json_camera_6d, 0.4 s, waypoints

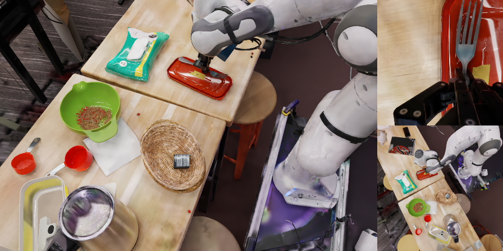R 60 -204 1083, 2 51 86, -53 73 -42, 7. Camera 848, -1 -52 -86
{"arm": {"position": [0.060, -0.204, 1.083], "rotation": [0.845, 0.453, -0.284, -0.534, 0.733, -0.421], "gripper": 0.007}}

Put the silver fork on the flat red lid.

{"arm": {"position": [0.060, -0.200, 1.082], "rotation": [0.847, 0.454, -0.278, -0.532, 0.729, -0.431], "gripper": 0.000}}
